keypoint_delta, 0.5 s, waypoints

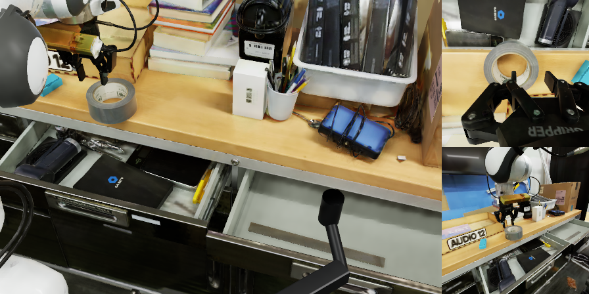R -293 773 1003, 2 100 0, -96 2 29, 50. Camera 1204, 0 70 71, 100 0 0

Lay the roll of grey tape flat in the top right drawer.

R493562513493502497493499499
